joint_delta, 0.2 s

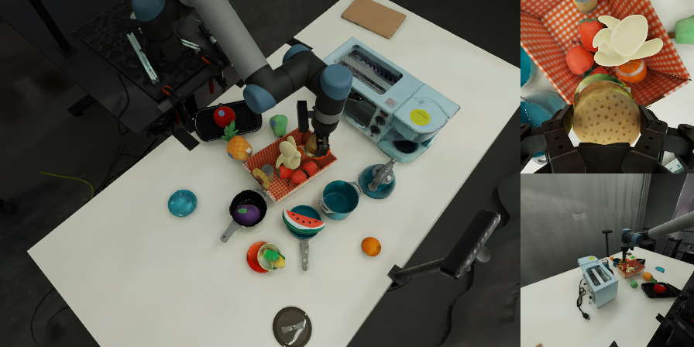R joints -189 -50 78 -118 -90 128, 729 21 176, 0 0 -100, -68 73 0, 65. Camera 963 -518 1066, -30 34 -89, 75 67 0

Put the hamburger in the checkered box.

R499503503493500499461
